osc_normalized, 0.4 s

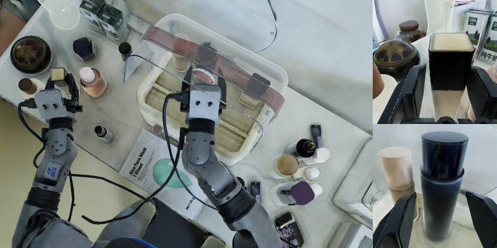R 384 117 204, 87 47 -15, 48 -88 2, 50. L 235 397 89, 76 63 -16, 63 -77 -1, 38. Camera 164 17 863, 17 11 -98, 54 -84 0

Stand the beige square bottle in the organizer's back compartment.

[-0.166, -0.226, 0.039, 0.017, -0.019, -0.010, -0.21, -0.006, -0.002, -0.004, 0.009, 0.009, -0.001, 0.57]
